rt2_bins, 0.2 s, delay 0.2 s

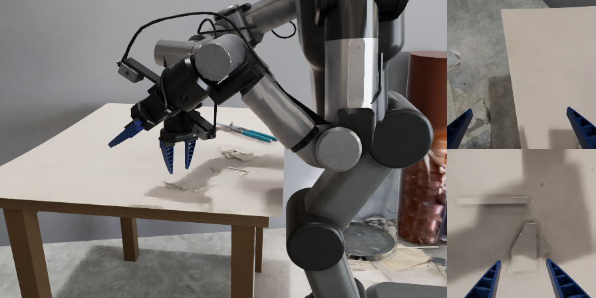R 359 62 63, 4 7 -100, 55 83 8, 50. L 430 214 196, 78 -13 -61, -15 -99 2, 101. Camera 113 1011 483, 13 -92 -36, -99 -14 0

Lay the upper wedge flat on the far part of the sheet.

0 128 128 126 129 129 128 131 128 128 128 128 128 128 0
